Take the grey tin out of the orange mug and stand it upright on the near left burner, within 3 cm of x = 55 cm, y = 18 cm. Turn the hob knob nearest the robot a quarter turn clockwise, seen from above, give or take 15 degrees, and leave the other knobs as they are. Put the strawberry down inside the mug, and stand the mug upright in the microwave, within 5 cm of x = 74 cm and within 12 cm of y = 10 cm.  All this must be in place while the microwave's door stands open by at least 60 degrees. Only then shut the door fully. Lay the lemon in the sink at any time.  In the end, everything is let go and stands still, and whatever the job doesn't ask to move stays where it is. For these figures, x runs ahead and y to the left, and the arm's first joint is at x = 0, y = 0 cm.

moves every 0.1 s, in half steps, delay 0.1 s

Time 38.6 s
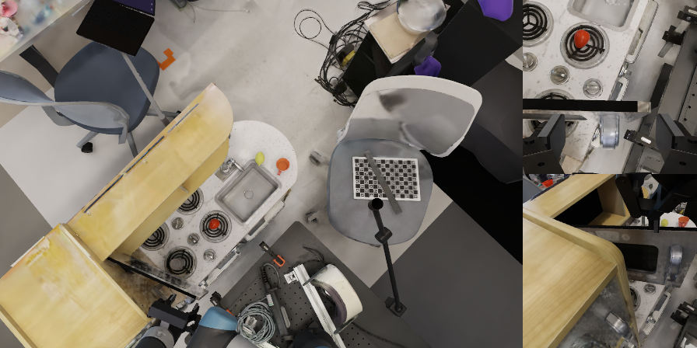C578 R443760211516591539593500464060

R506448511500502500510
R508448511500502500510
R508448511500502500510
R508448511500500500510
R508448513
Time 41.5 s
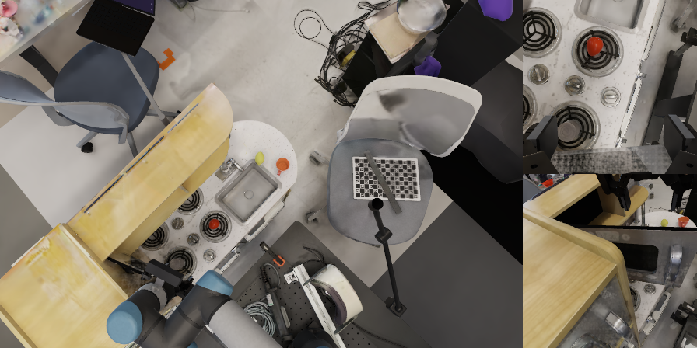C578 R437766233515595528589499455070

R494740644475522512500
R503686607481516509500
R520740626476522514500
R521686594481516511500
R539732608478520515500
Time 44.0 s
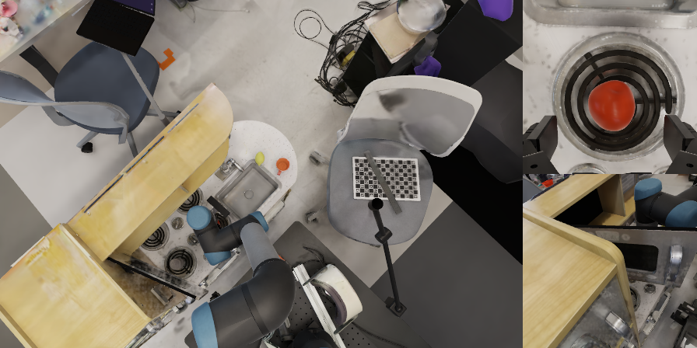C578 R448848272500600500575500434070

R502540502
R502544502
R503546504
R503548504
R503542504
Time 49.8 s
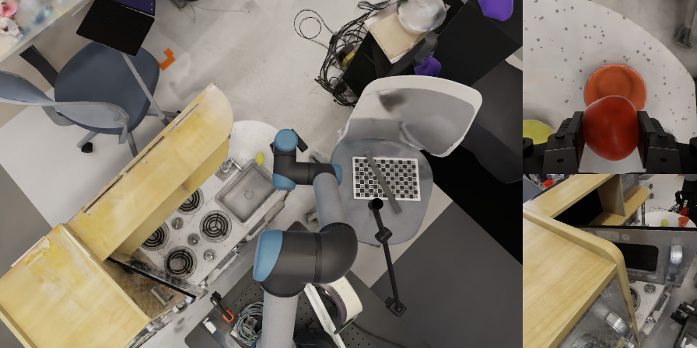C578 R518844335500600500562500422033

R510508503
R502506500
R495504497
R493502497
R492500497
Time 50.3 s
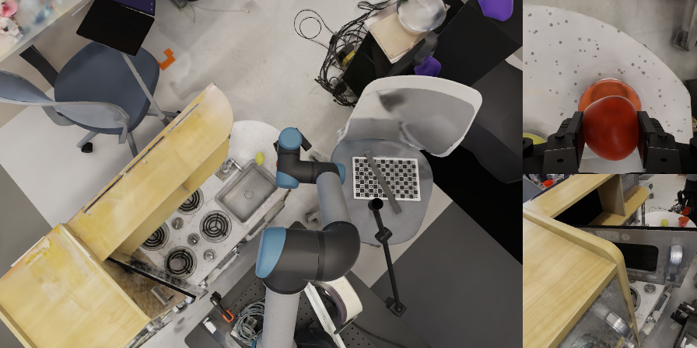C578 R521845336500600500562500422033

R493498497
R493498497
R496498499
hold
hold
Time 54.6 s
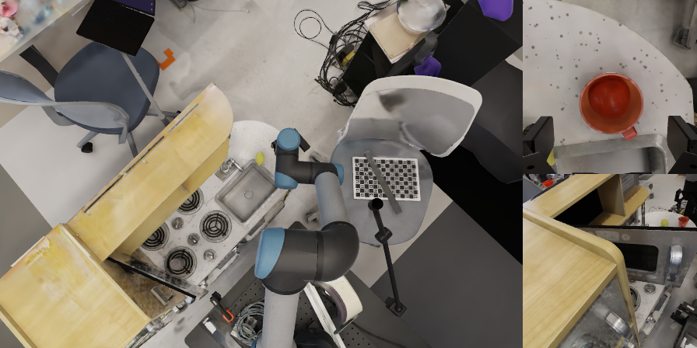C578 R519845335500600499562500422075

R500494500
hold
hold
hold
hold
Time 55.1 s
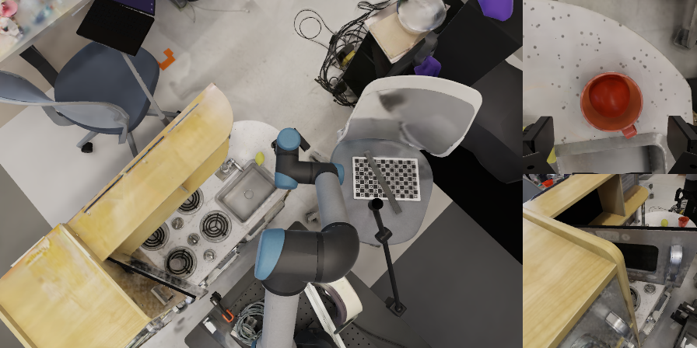C578 R519844335500600500562500422075

hold
R498504500500496500500
R488506504502486500500
R475512508502470502500
R460518514504452501500
R444524518507436503500
R430530522508420503500
R420532523511410505500
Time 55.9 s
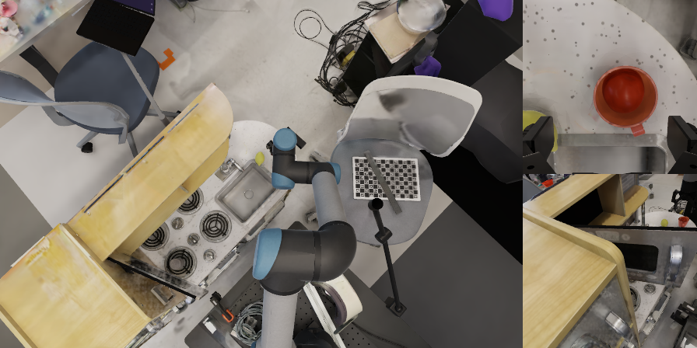C578 R515845336499600501575502434075

R415536524511404505500
R412536522510402503500
R414534520510406503500
R422532517510414503500
R433528513510426501500
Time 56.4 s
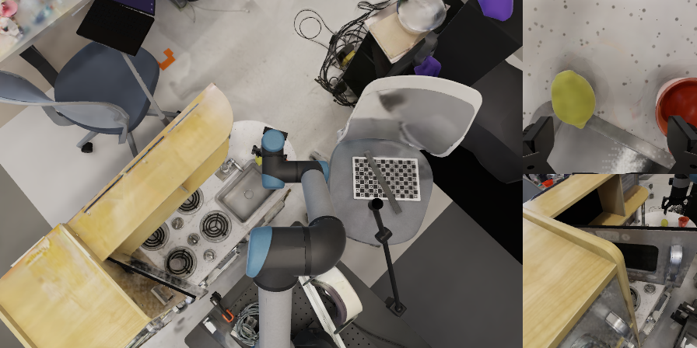C578 R502849339495600505597506477075

R451522509508444501500
R467518507506464501500
R480512505504478499500
R490510503502490500500
R496508503
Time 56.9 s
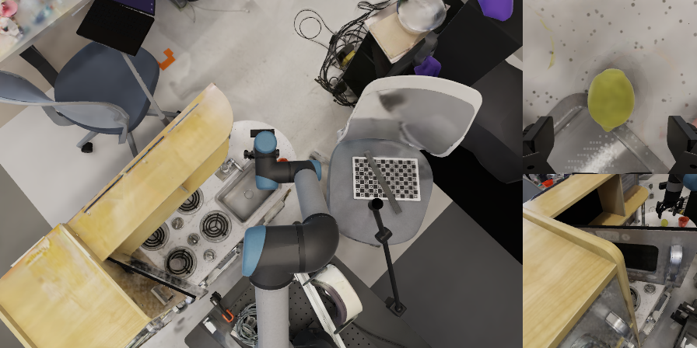C578 R495852341493599507600507505075

R498506502
R500506502
R500506502
R500504500
hold
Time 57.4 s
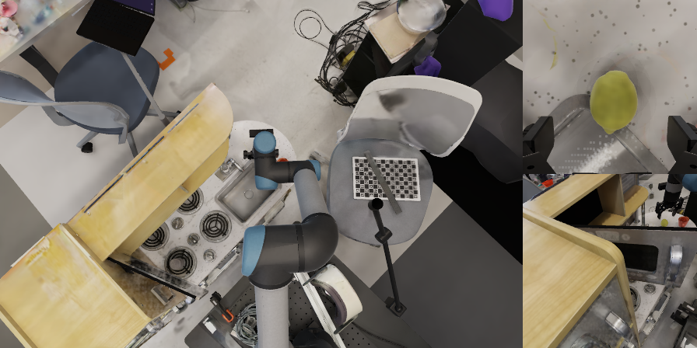C578 R495852341493599508600507506075

hold
hold
hold
R500512502500500500487
R499522504500500500487
R499534506500500500487
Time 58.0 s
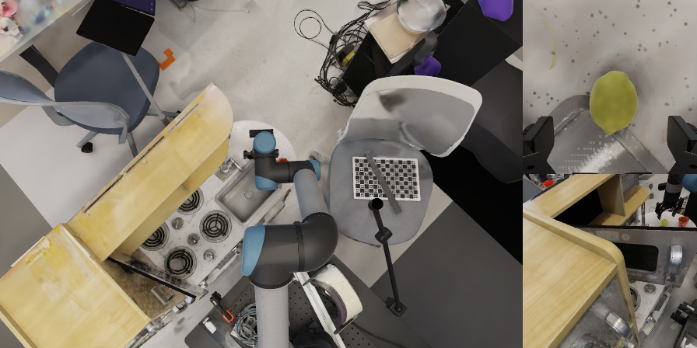C578 R495853341493599508600506506075

R499542508
R499546510500500500495
R499546510
R498548512
R497544510
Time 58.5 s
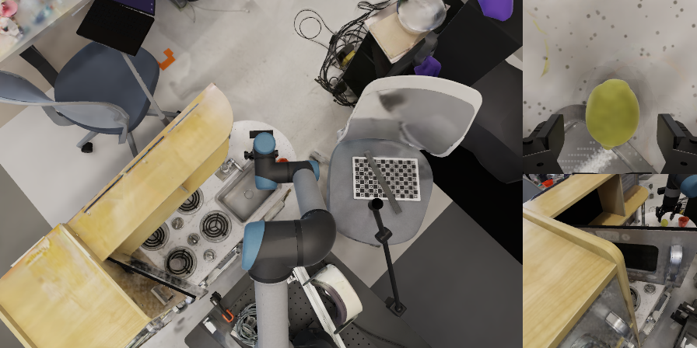C578 R495859342493599508600506506062

R499532508500500500460
R499520504500500500460
R500510502500500500460
R500506502
R500502502500500500460
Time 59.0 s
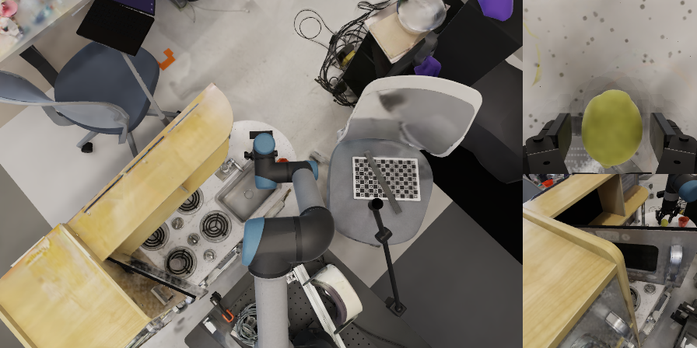C578 R495864343493599508600506506045

R500502502500500500462
R500502500500500500464
R500502500500500500465
R500502498500500500465
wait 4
R500490498
R502478498
R502466498
R502454498
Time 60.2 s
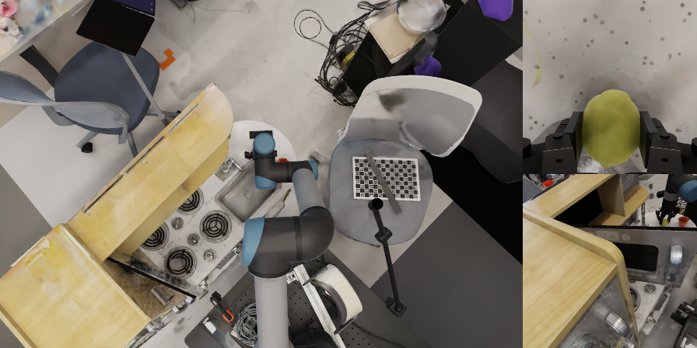C578 R495863343493599508600506506035

R502446500
R502442502
R502446502
R502446502
R502444502
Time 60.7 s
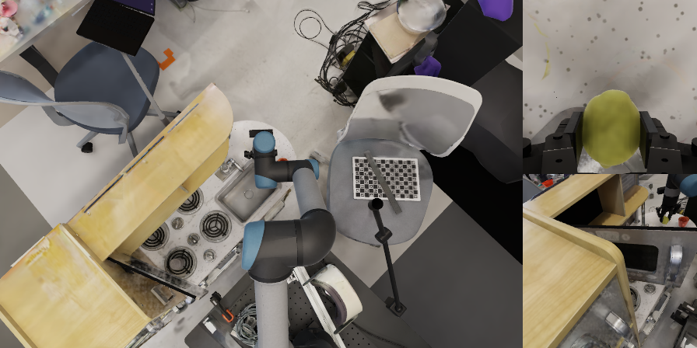C578 R495858342493600507600506506035

R504442501
R504440501
R506438501
R506438501
R506444501
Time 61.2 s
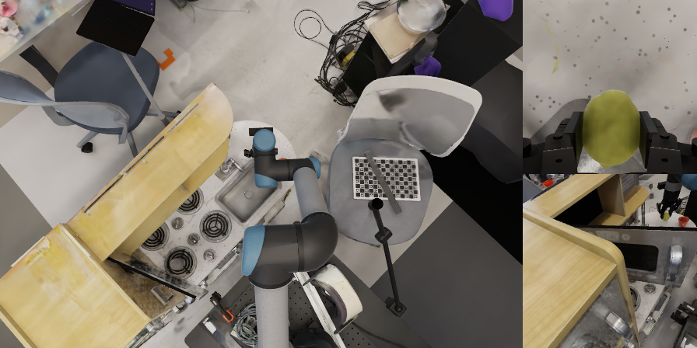C578 R495851342493600507600506506035

R506444501
R506444501
R506442501
R508440501
R508438501
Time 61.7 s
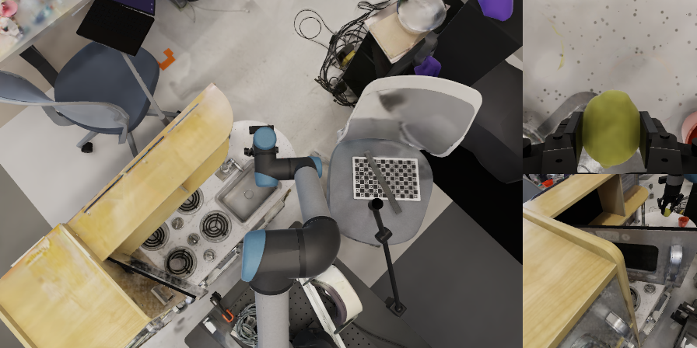C578 R495844342493600507600506506035

R508438501
R506444501
R506456501
R504468501
R504476501
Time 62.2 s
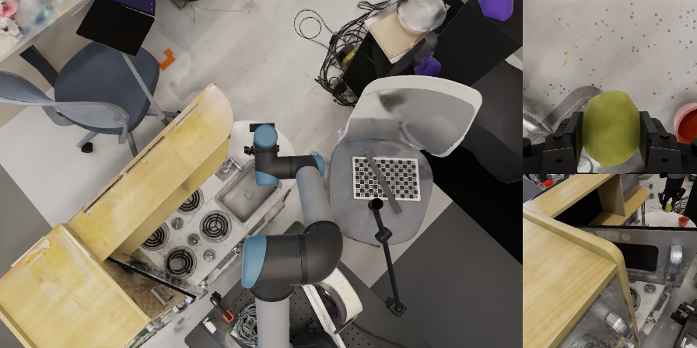C578 R496838341493600507600506506035

R505482503
R503484504
R503488504
R502492502
R500494502
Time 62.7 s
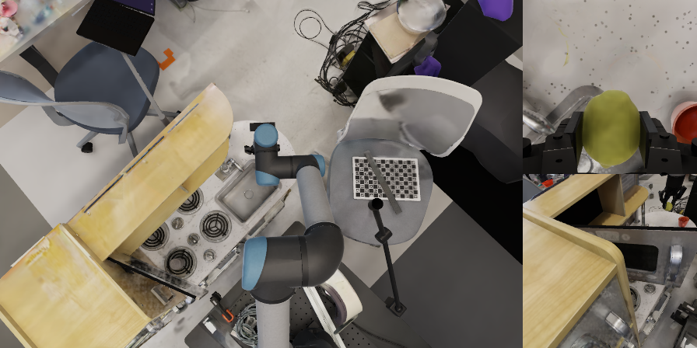C578 R496836341493599508600506506035

hold
hold
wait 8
R492530483496504501490
R473598437486514500490
R450678372473528498490
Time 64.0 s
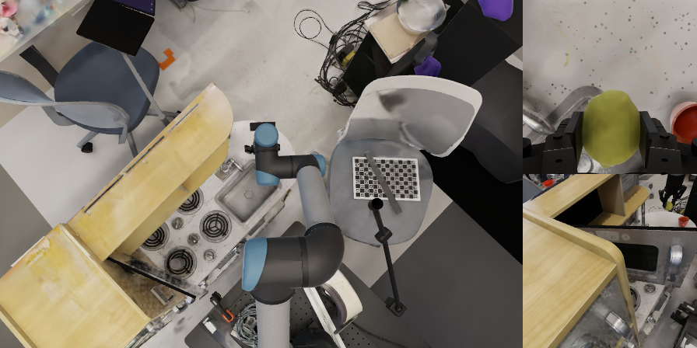C578 R496836341493599507600507505035

R455666379475526497490
R444708330467536495490
R459658364475528493490
R459672340473530492490
R467646353475526491490
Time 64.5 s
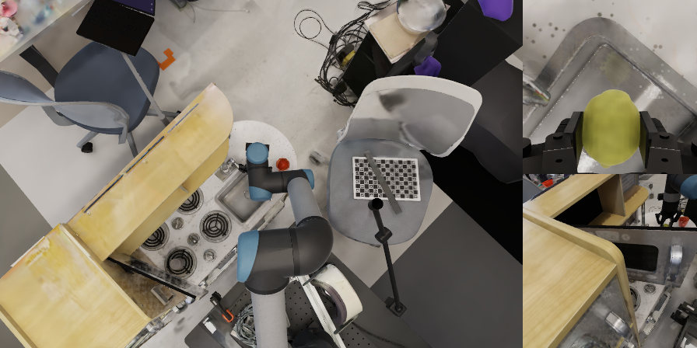C578 R489861323495600495599505490035

R478610386481520493490
R487572421487514494490
R494542454493508497490
R497522476
R500512486
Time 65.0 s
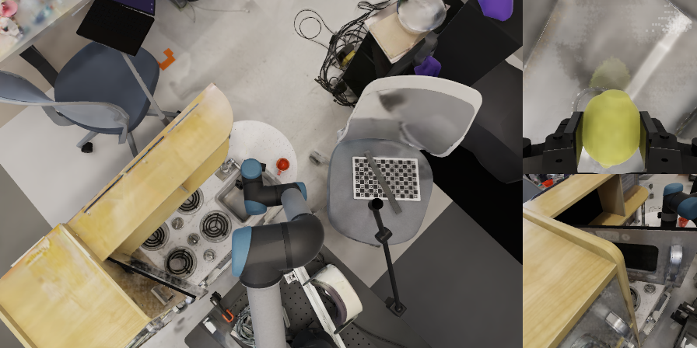C578 R486875308497599487598500480035

R501508492
R501504494
R499502496
hold
hold
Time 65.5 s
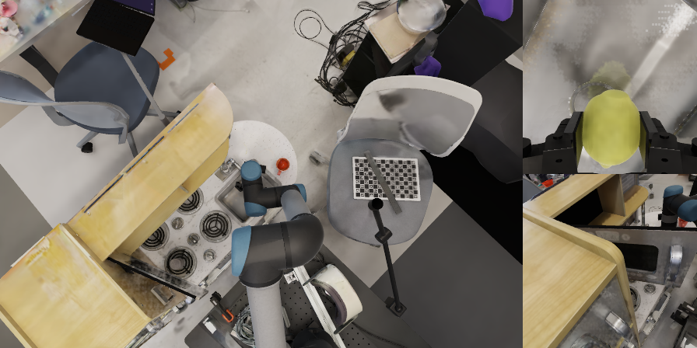C578 R485877306497599486598500479035

hold
R500510502
R500522502
R500532502
R501528504500500500517
R501520504500500500517
R501512504500500500517
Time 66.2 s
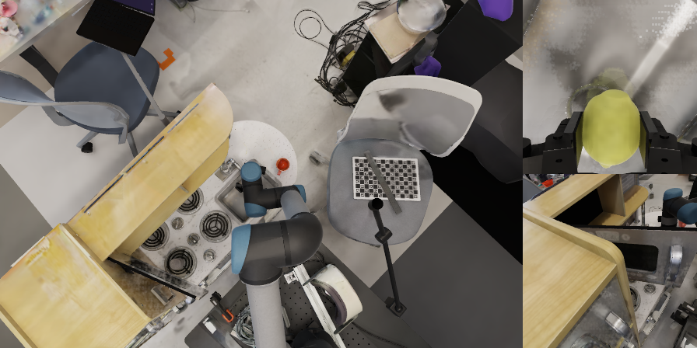C578 R485880306497599486598500480035

R501504504500500500517
R501502506500500500517
R501500504
R501498504
hold
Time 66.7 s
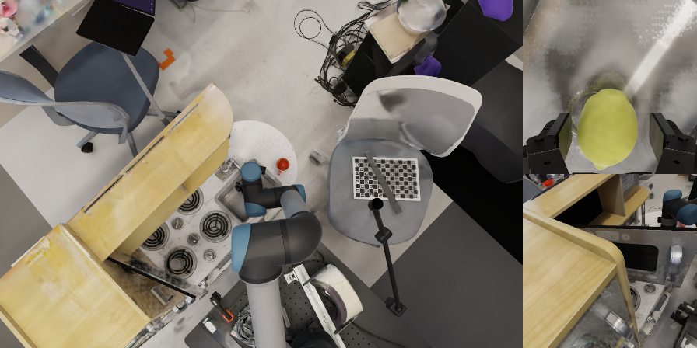C578 R485881306497599486598500480052

hold
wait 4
R500486500504502499511
R500474500506506497511
R500464502508508497511
R498456502510512497511
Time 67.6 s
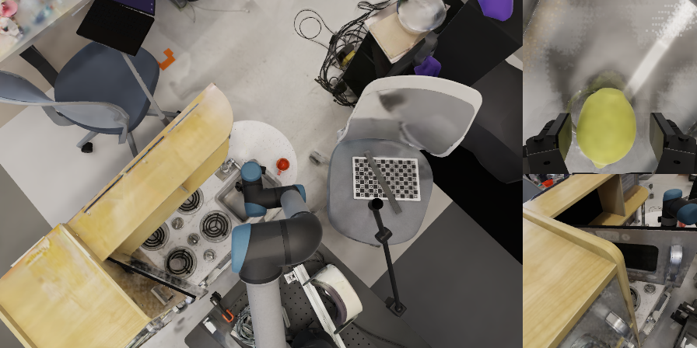C578 R486880306497599487598500479056

R498450502510512497500
R498448502512514496500
R498446502512514496500
R496448503512512496500
R496448503512512496511
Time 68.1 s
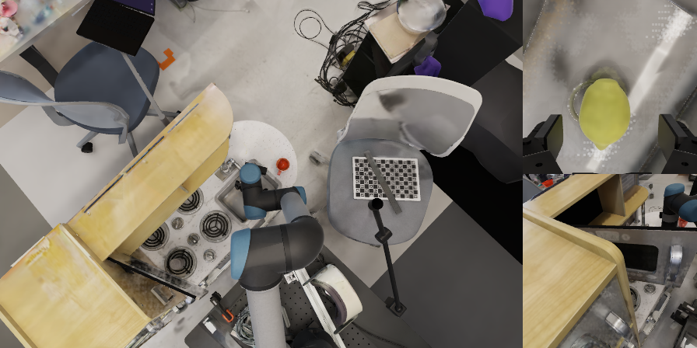C578 R486873306499600491596499472063

R496448503512512496511
R496448503512512496511
R496448503512512496511
R496446501512514496500
R496446501512514496500
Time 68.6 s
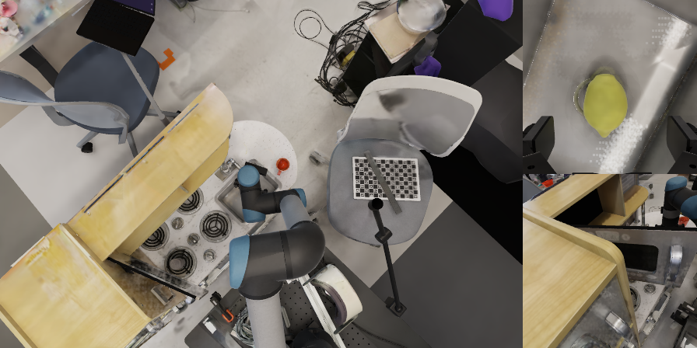C578 R486866307500600497594499466074

R496446501510514497500
R498448500510512497500
R498448502510512497511
R498448502512512496511
R496448503512512496511
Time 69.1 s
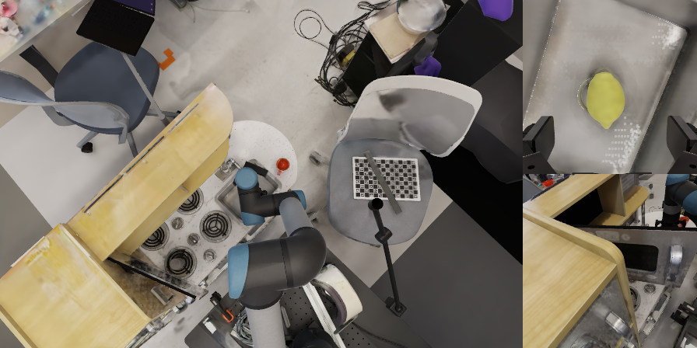C578 R486859307502600501591498460074

R496446501512514496511
R496446501512514496500
R496446501512514496500
R496446501512514496500
R498448500510512497500
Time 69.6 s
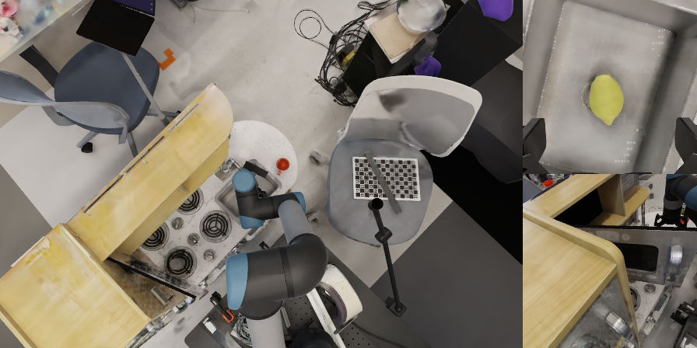C578 R486852307505600506588499453085

R498460500508508499500
R498472500506506499500
R496482501
R496490501
R496494501
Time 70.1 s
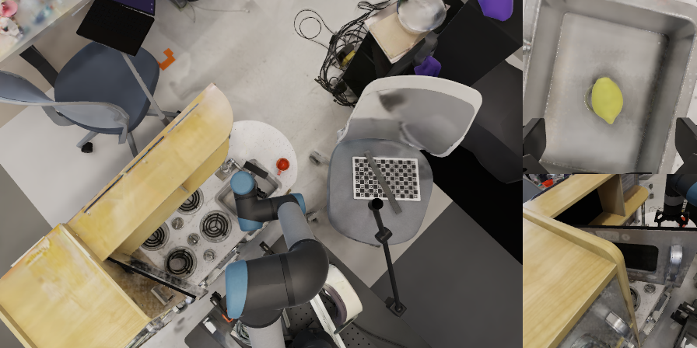C578 R486847307506599510586500449085

R496494501
R496496501
hold
hold
hold
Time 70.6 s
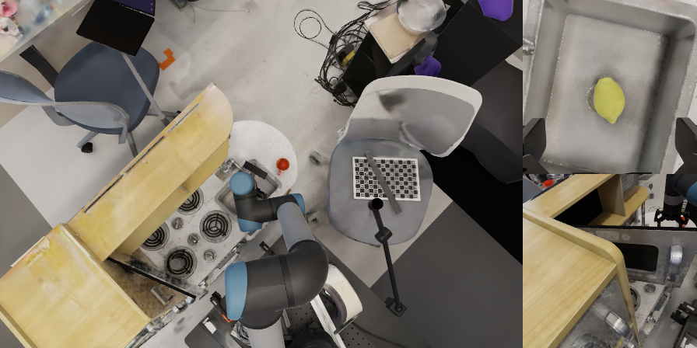C578 R486846307506599510586500449085

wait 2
R505504505502500498500
R515512520507502491500
R530524542515506480500
R546538566524510468500
R561546588534514457500
R573550603545520449500
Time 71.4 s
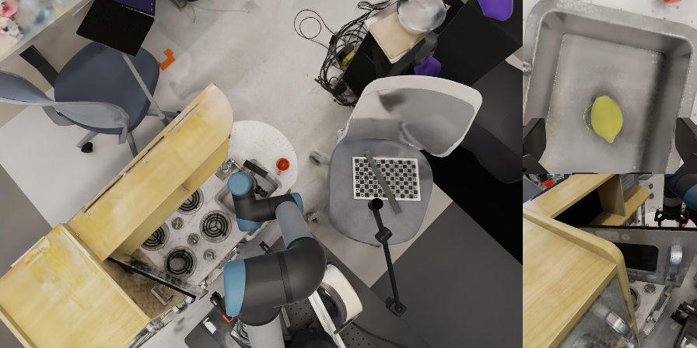C578 R489848311513598516585497447085

R582550608554524442500
R588544605562528439500
R588534591566532438500
R583524571568536440500
R575516546569536444500
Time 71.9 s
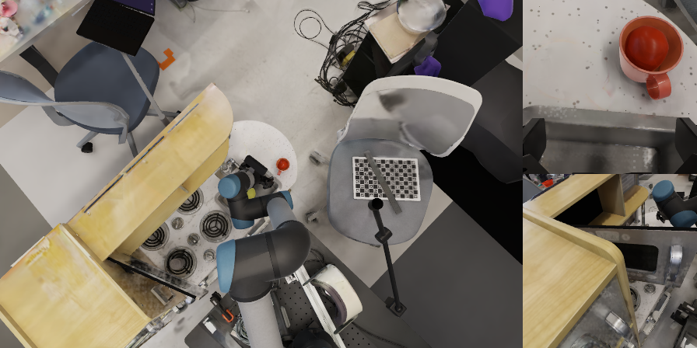C578 R501854327544581538575490435085

R566510523566536450500
R555506502559534457500
R543504490550528465500
R530504486537522475500
R520504487524514484500
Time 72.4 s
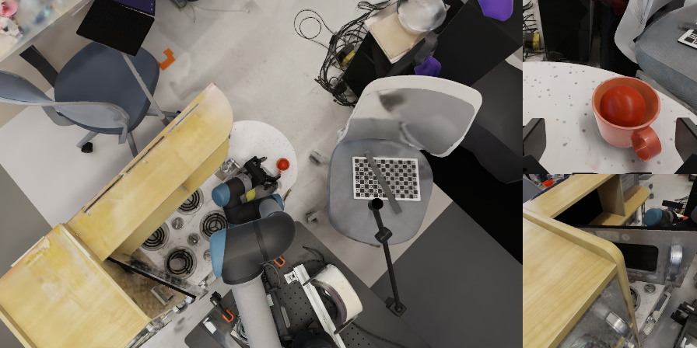C578 R510854332569552550560496420085

R511506490513508490500
R507508493507504495500
R503508495
R502508498
R502508498
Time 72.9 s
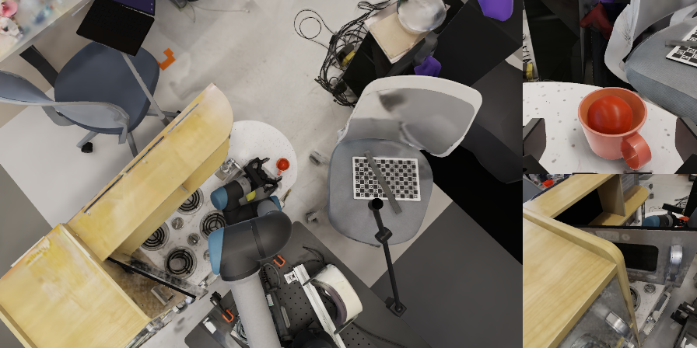C578 R512854330574544551556500417085

R500506498
hold
hold
hold
hold
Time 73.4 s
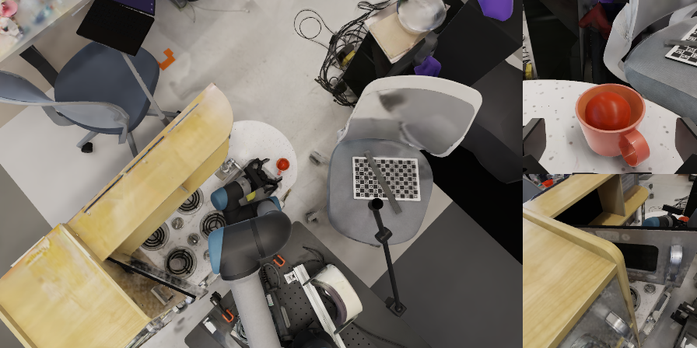C578 R512855330574544551556500417085

hold
R509504507
R518508514
R527512520
R534516524
R531516520
R533516522
R535518521
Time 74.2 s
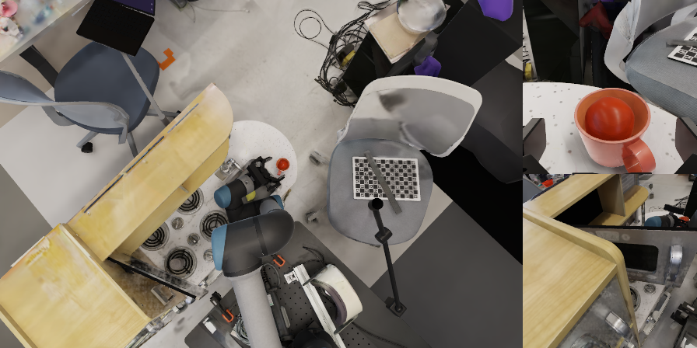C578 R515857332574544551557500418085

R538518523
R540520525
R533516522
R524512515500500500460
R516508510500500500460
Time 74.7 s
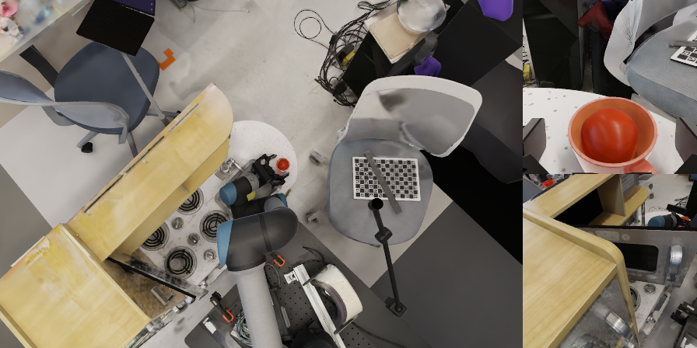C578 R520859336574544551557500418085

R511504505500500500460
R507502503
R506502501500500500460
R504500501500500500460
R502500500500500500460
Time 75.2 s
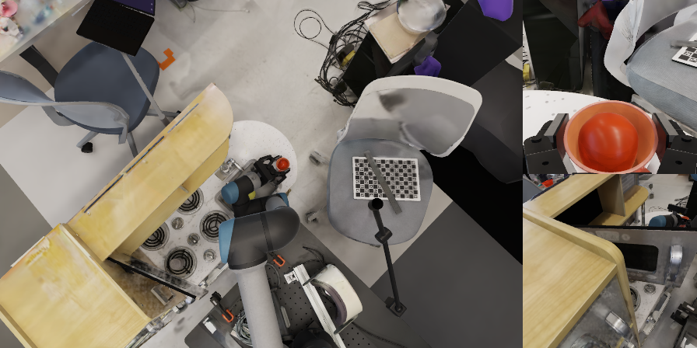C578 R522860337574544551557500418054

R502500500500500500460
R500500500500500500460
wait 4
R500488500
R500476500
R498466500
R498454500500496500490
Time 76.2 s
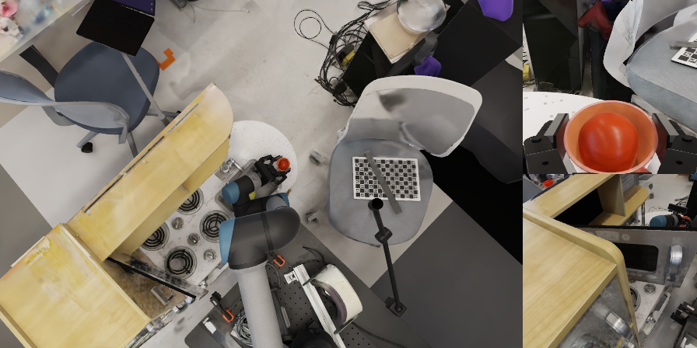C578 R522859337574544551557500418054

R498448500
R498444502500492500490
R498442502500492500490
R500440502502490500490
R500440502502490500490
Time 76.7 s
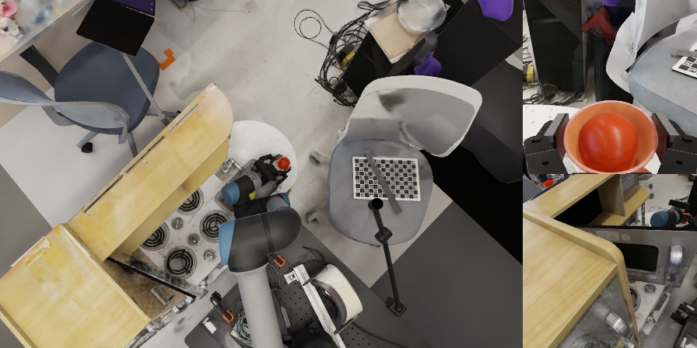C578 R522853336573544553559499419054

R500440502502490500490
R500452502502492500490
R500452502502492500490
R500450500502490502490
R500446500502488502490
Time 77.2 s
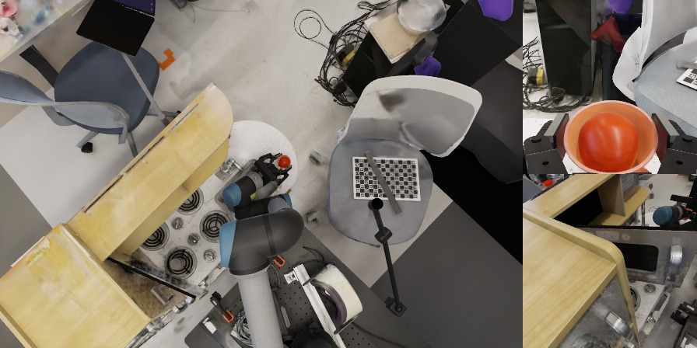C578 R522847336570544556563499422054

R500444498500486502490
R500442498500486500490
R500440498500486500490
R500440498502486500490
R500440498502486500490
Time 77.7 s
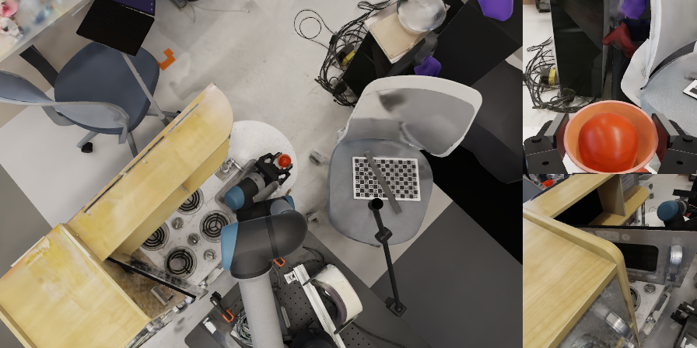C578 R522840336566544561568499427054

R500452498502488500490
R502452498502488500490
R502450498502488500490
R502446498502486500490
R502444498502486500490
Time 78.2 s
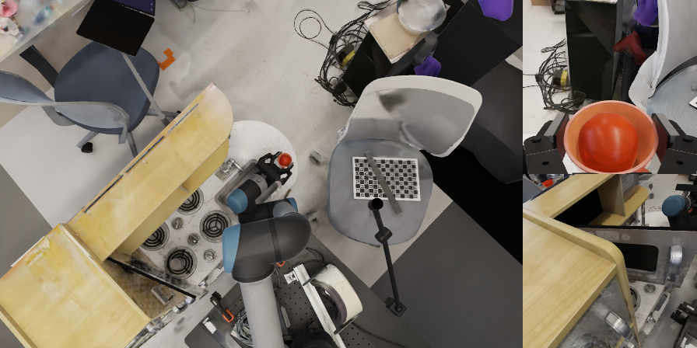C578 R522834335562544565573499431054

R499442496502486500490
R499440496502484502490
R499440496502484502490
R501440496502484502490
R502452498502488500490
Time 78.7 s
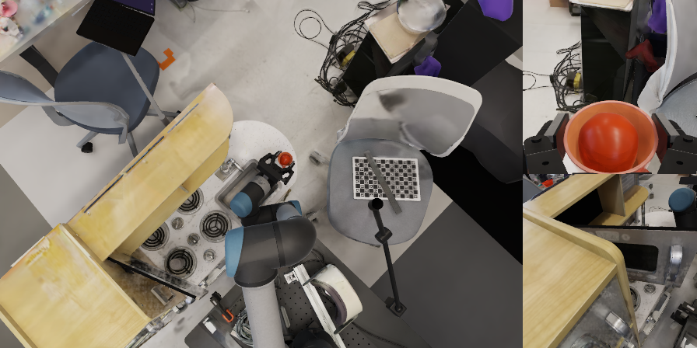C578 R522826334556544570578500437054

R501452496502488500490
R501450496500488500490
R499446496500486500490
R499444496500486500490
R499442496502486500490
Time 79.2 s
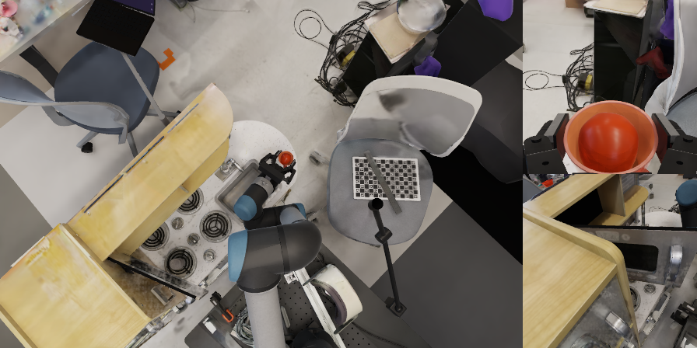C578 R522820334551545573582499443054

R501442496502486500490
R501440496502484500490
R501440494502484500490
R501452496502488500490
R501452496502488500490
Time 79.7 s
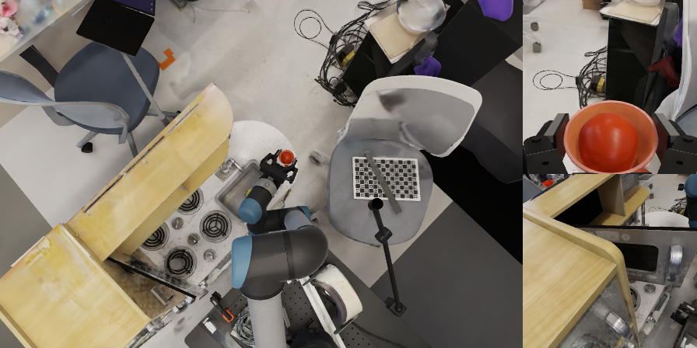C578 R522813333546544577586499449054

R499450496502488500490
R499448496502486500490
R499444494502486500490
R501442494502484500490
R501442494502484502490
